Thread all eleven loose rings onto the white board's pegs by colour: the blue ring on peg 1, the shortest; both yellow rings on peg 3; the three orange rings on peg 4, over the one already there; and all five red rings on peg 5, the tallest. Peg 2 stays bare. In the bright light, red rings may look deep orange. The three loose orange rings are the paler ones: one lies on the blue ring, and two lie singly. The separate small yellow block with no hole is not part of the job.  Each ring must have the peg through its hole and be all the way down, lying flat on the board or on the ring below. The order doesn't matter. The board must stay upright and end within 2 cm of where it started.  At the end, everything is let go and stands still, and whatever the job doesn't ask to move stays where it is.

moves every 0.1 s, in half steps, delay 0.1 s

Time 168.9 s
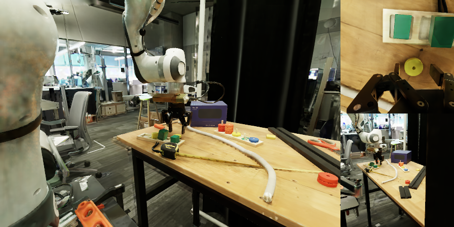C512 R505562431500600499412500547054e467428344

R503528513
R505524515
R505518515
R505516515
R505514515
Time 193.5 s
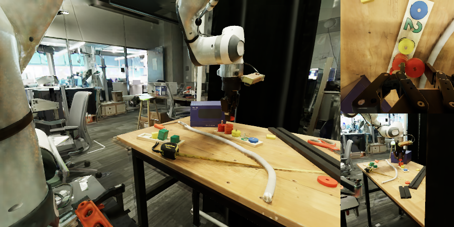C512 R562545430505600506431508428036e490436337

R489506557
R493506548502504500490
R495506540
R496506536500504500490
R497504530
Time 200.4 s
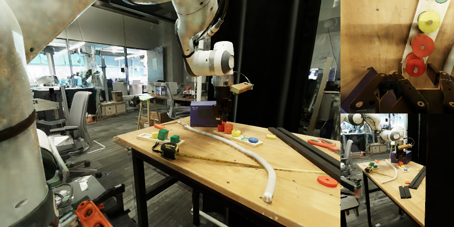C512 R561554444506600507429509431053e492448347

R515460473500496500500
R518462441498494501500
R520468416497492503500
R520474398497492503500
R515480386497492505500
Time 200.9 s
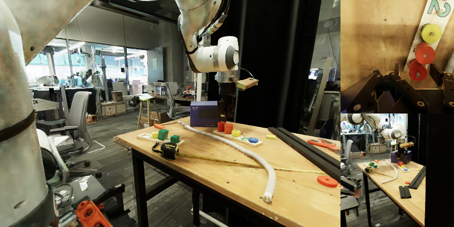C512 R567550439507600506431510428054e493446344

R507482384499492506500
R494484414501494506500
R491486418503492507500
R491488418504492507500
R495490408505492505500
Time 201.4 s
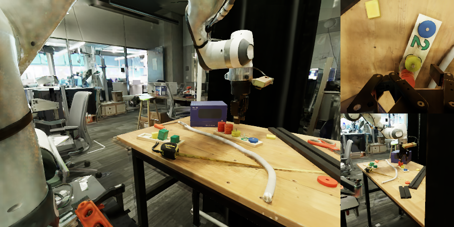C512 R573549422506600503435506424054e494440337

R491490426505494505500
R491488424505494505500
R492488422505492505500
R494488412505492505500
R490490430507494506500
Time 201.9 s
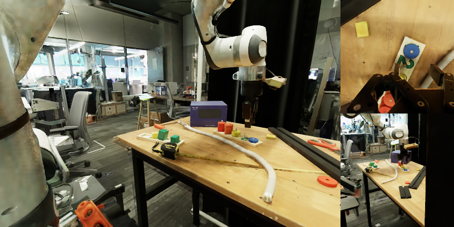C512 R578549408505600501439504421054e495437331

R491490426507494506500
R493490424507494506500
R496490415505492505500
R491490432505494503500
R492488428505494503500
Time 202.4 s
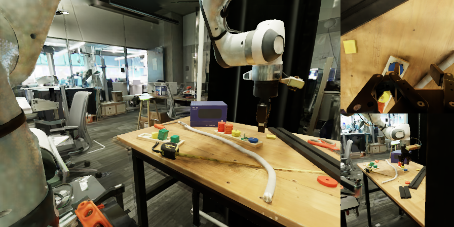C512 R583549393504600500443502418054e495434325

R493490426507494504500
R495490417507492504500
R491490432507496504500
R494490429505496503500
R495490427505494503500
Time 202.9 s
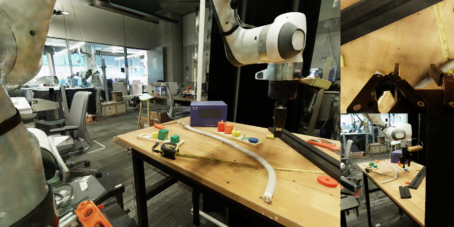C512 R587549380503600500447502415054e496432320

R497492419505492503500
R491492434505494503500
R494494429505496503500
R495496427505494503500
R498498415503492503500
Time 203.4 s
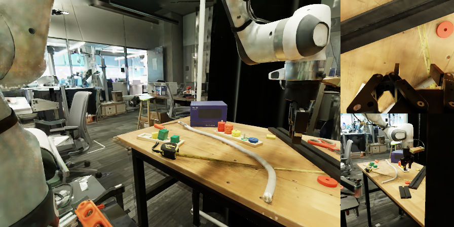C512 R592549367502600499451500413054e496431315

R493496433505496503500
R494502431503496503500
R493506433503494503500
R493508433503494503500
R493508445505496503500
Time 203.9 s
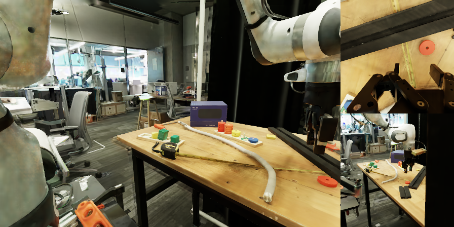C512 R596550354501600498456499410054e497431311

R492514455505498503494
R489520469506498501494
R487526476506498501500
R488528481506498501500
R490526483
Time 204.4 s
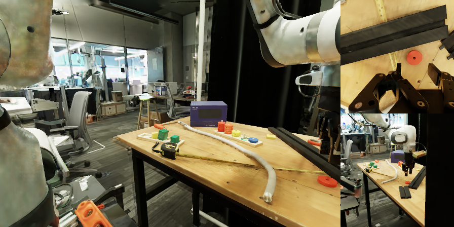C512 R597553346500600498458498409048e498431309

R491518487
R489518493
R488518497
R488520499
R488522499504500499500
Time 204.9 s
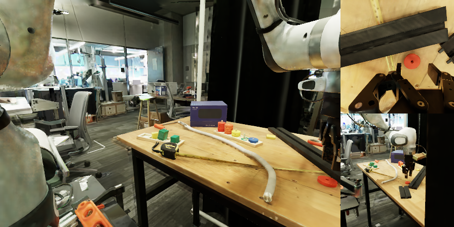C512 R597556345500600498459498409048e500432309

R488518497
R488512497
R488508497
R488504497
R488502497
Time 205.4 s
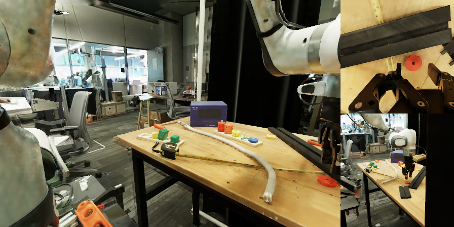C512 R597558345500600499459499409048e500433309

R488500497
R490496498
R492492500
R493490504
R494490507
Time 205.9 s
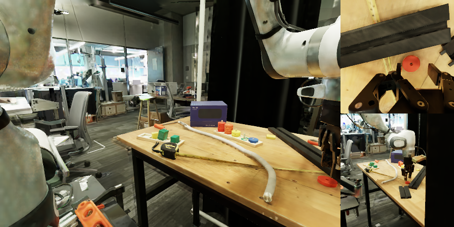C512 R596559344501600499459499409048e500433308

R495494505
R497498503
hold
hold
hold
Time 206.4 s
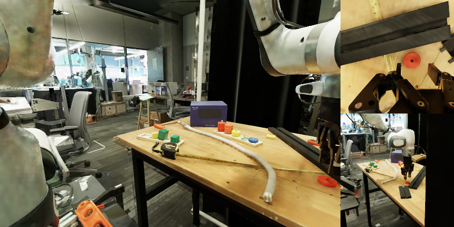C512 R595558345501600500459500409048e500432308

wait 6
R502514500
R500524500
R502526500
R502530500
R506530501
R508528500
R510528500
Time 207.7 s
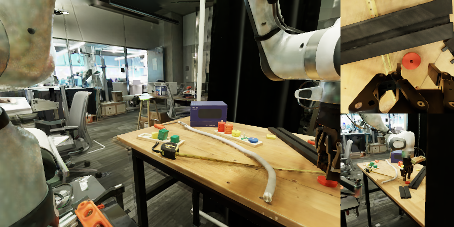C512 R594562345499600500459499409048e501433308

R510522500
R511522498
R513522499
R513520499
R513516499
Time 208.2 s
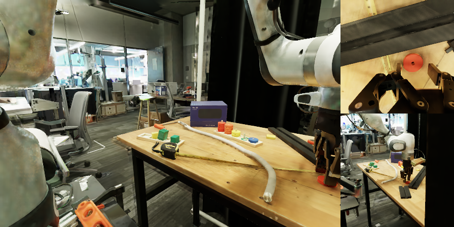C512 R594565345499600500459500409048e502435308

R513512497
R513510497
R513508497
R511508496
R509506496
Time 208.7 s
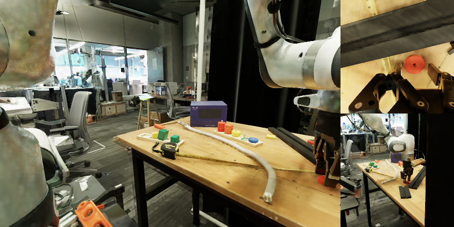C512 R595566345499600501458501409048e502435308

R507504496
R505500497
R504498499
R504498501
hold
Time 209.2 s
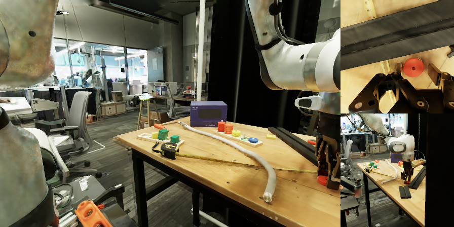C512 R596566344500600500459500409048e503436308

hold
hold
hold
hold
hold
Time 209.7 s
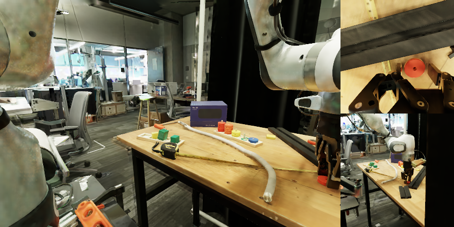C512 R596566345501600500459500409048e503436309

hold
R498500500500500502474
R498500500501500502474
R498500500501500502477
R498500500500500502486
